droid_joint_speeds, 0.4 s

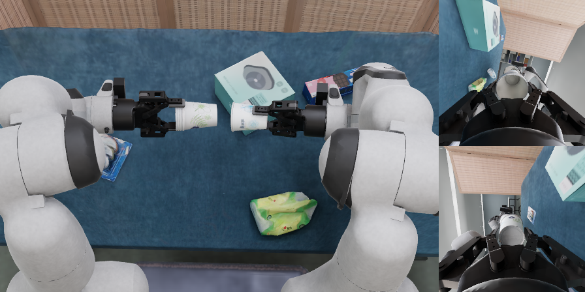R joints 3 10 -15 -142 83 90 -108, 445 -89 235, 9 99 -11, 0 -11 -99, 58. L joints 6 9 8 -142 -81 90 5, 442 98 241, 9 -99 -10, 22 -7 97, 72. Camera -195 -19 1365, 44 2 -90, 4 -100 0

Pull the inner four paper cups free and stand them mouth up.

[0.07, -0.37, 0.16, 0.00, -0.78, 0.92, 0.62, 0.32, -0.09, -0.38, -0.15, -0.01, 0.83, 0.75, -0.29, 0.15]
